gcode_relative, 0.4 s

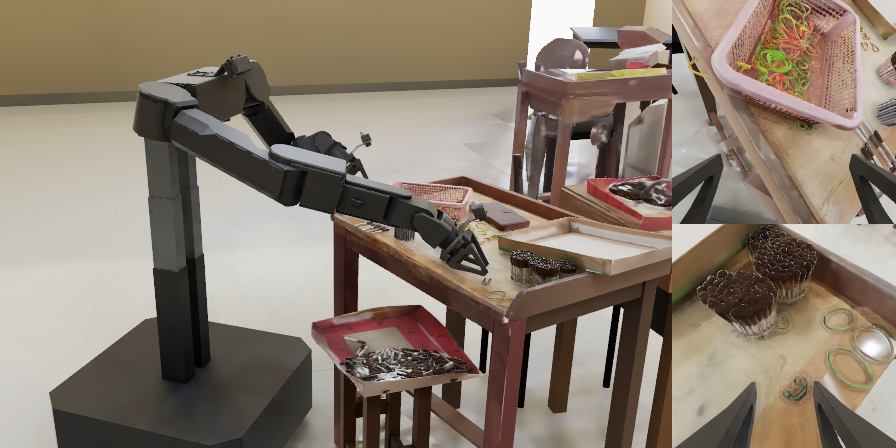R 762 -173 36, 78 11 -62, 14 -99 0, 44. L 368 224 65, 78 -3 -63, 27 -89 37, 99. Camera 998 -1725 695, -33 88 -34, 94 35 0

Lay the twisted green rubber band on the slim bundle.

T1 G91 G1 X3.2 Y2.2 Z-11.8 A0.3 B-0.1 C-0.8 S44.4
